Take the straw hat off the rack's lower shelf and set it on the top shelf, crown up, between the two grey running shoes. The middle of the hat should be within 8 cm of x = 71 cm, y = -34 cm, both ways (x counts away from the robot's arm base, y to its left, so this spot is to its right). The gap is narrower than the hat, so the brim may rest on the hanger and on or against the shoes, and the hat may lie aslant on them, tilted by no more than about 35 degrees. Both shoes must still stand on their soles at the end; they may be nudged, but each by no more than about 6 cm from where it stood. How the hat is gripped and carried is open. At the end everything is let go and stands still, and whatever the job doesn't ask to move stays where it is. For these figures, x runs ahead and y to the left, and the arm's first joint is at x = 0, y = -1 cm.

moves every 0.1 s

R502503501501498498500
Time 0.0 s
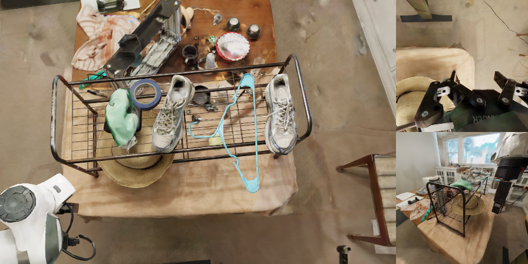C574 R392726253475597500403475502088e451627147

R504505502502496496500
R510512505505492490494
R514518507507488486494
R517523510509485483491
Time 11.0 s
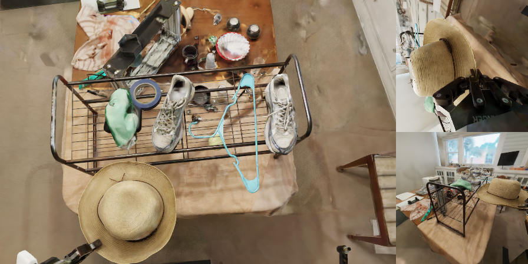C574 R427732228561565546449576460010e458634118

R552440516501498493491
R558446521501497492491
R564449526502497490491
R568451530502497490491
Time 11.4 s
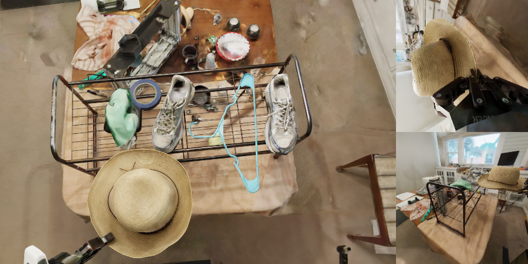C574 R442717234561563548453578459010e465641108

R563461529502497490491e504512483
R556470529502496491491e500507490
R549478528502496492491
R535485521501497493491
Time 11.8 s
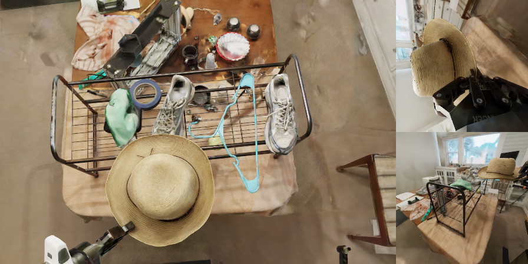C574 R457708242563559551458581458010e467644104

R535489522501498493491
R537490524501498493491
R544491529501497492491
R537494524500498493491
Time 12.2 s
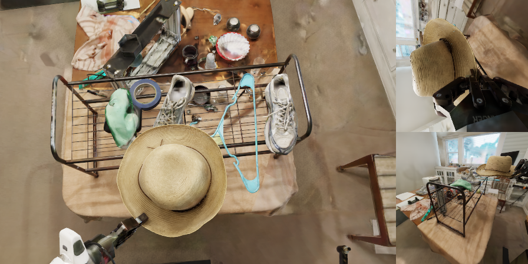C574 R466706248563556554462583458010e465644103

R538496525499498493491
R539496528499498493491
R544495532500497492491
R537495528499498493491
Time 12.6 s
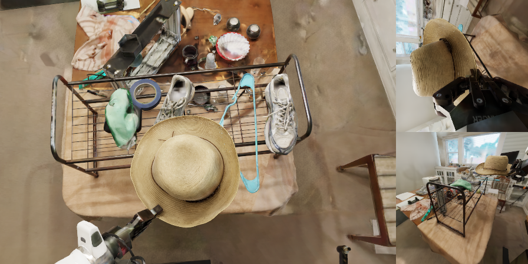C574 R476706253564553556467584458010e462642105

R538495530499498493491
R540493533499498493491
R545493536499498493491
R539495532499499494491
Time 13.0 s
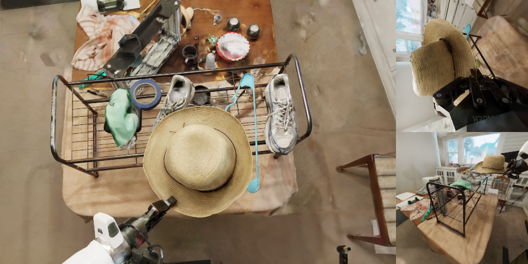C574 R486705259564551558471586457010e460638110

R540496533499499494491
R541496535499498493491
R546495538500498493491
R539497533500499495491
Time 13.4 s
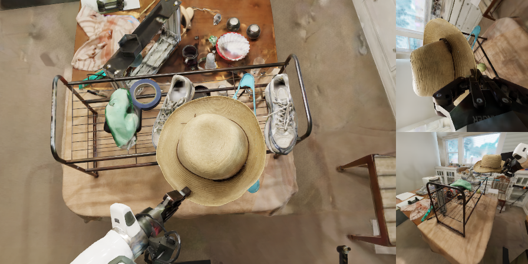C574 R496704266565548559476586456010e460635117

R540498534501499495491
R541498536501498495491
R546498538501498494491
R540499533500499495491
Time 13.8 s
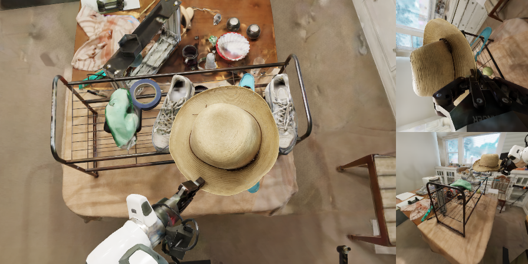C574 R505703272565546561480587456010e460631126

R540502535500499495491
R540503538500498495491
R542504540501498495491
R539513544501498495491
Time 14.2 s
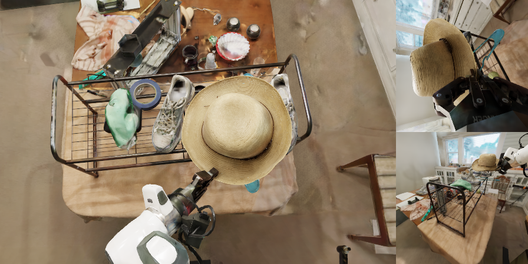C574 R515703279565543563484588455010e461629135

R535522547500499495491
R525523542500499496491
R516531542
R510535541
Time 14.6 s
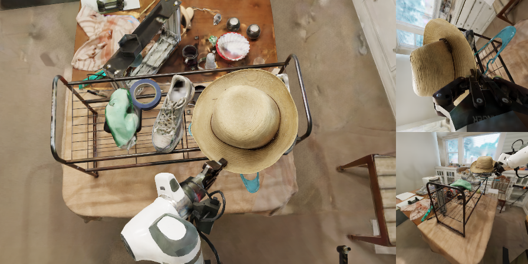C574 R521709287566542563486588455010e462628149

R506531535
R505532531
R505529526
R505527523
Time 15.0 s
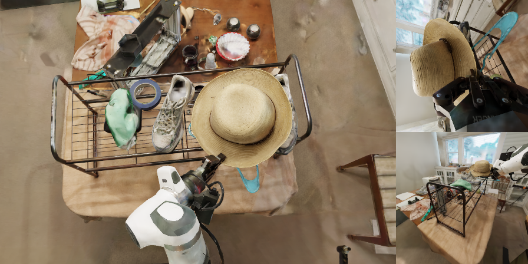C574 R520719292565543563486588454010e462628159

R506519519
R506516517
R506513515502500497491
R506512514502500497491
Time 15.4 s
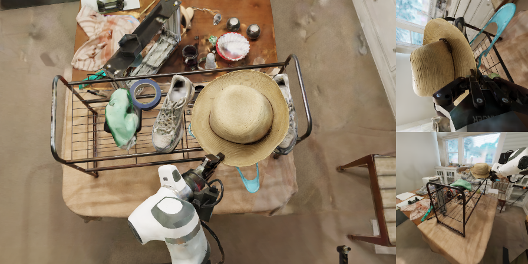C574 R520724293565544563486588454010e461628164

R506512513502500497491
R506511513502500497491
R506508513502500497491
R506508513502500497491
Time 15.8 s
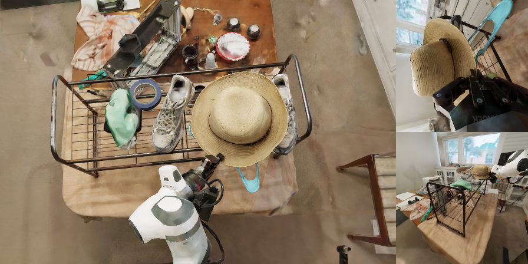C574 R520727293564544563485587454010e461629166

R506508513502500496491
R506508513502500496491
R506507512502500496491
R505506512502500497491
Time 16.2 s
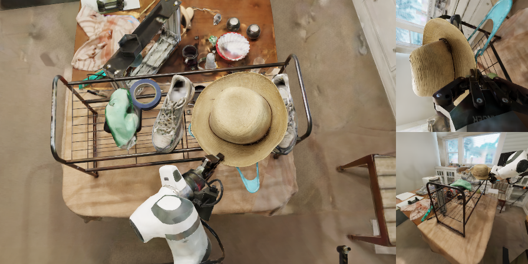C574 R520728294565544563486588454010e461629167

R505505512502500497491
R505504512502500497491
R505504511502500497491
R505503510501500497491
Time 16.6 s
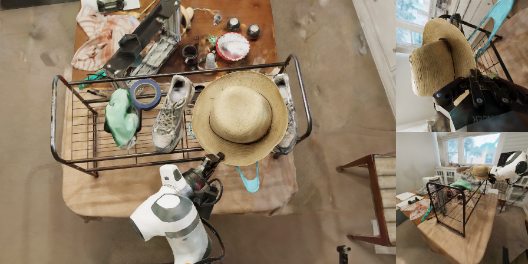C574 R521729295565542563487588455010e461629169

R504502508
R503500505
R502499502
R501498499
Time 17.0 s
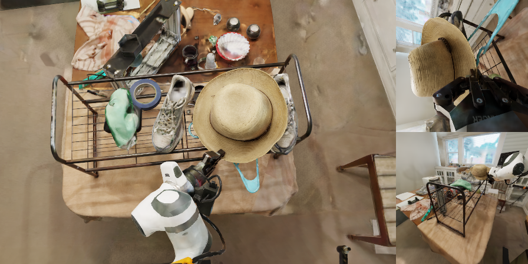C574 R521729297566541563488589455009e461630172

R501498498
R500498497
R500499497
R499499497
R499499498
R499499498
R499499498
R499499498
R499499498
R499499498
R498499498
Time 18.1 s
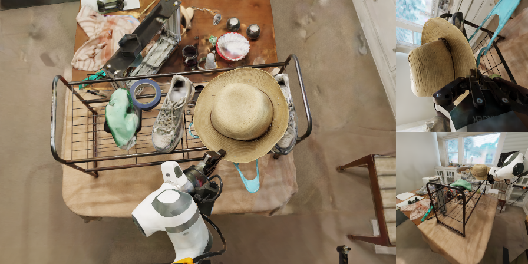C574 R522729297566541563488589455009e461630172

R498500498
R498500498
R499501498
R499500498
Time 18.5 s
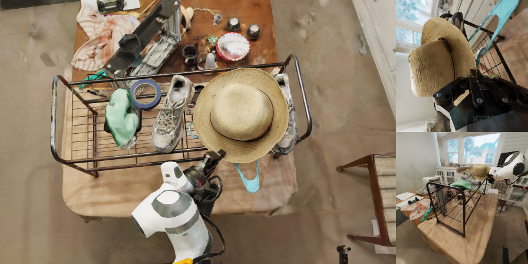C574 R521729297566541563488589455009e461630171

hold
hold
hold
hold
hold
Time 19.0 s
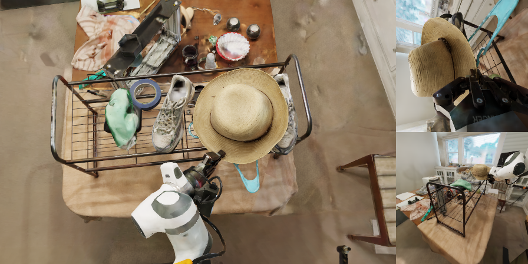C574 R521729297566541563488589455009e461630171

R500501501500500500527
R500501501500500500527
R500501501500500500525
R500501501500500500517
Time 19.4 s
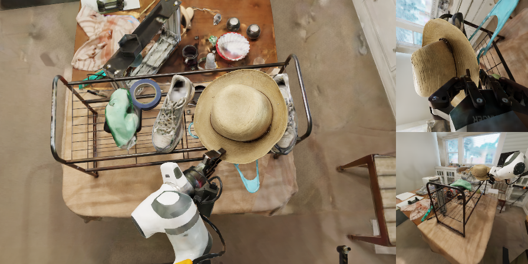C574 R521728297566541563488589455033e461630171

R500501500500500500508
hold
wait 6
R497499497
R493497494
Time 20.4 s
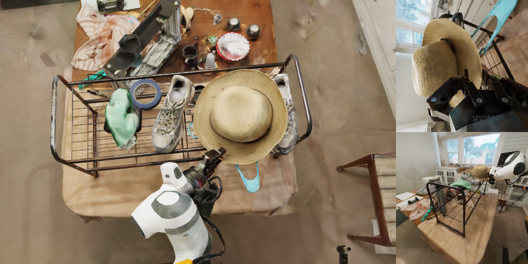C574 R521729296566541563488589455037e461630170

R485492486
R477486479
R472476471
R469468465
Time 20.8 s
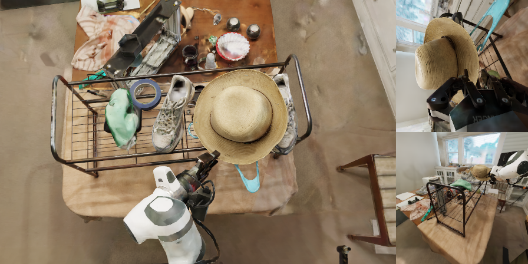C574 R515726293565541564488588455037e461628164

R469459461500501500512
R470454459500501500512
R477459464500501499511
R483466469
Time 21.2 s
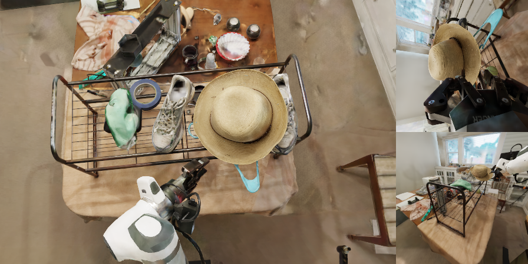C574 R507714285564541564488589455050e461627147

R491480478
R497490485
R500497491
R502499495
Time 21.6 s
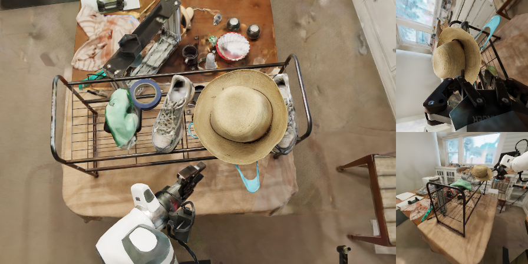C574 R505711281564541565489589455051e461628139

R502499497
R502499497
R502498498
R501499498
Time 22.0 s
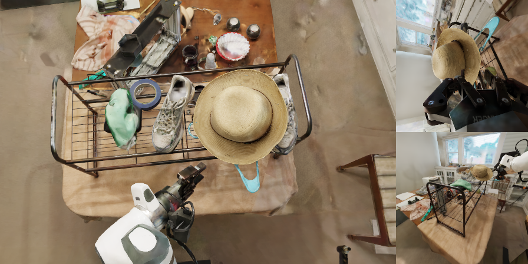C574 R505711281565541564488589455051e461628139

R501499498
R501499499
hold
hold
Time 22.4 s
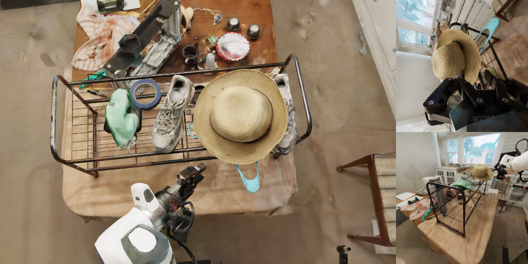C574 R505711280566541563488589455051e461628139

hold
hold
hold
hold
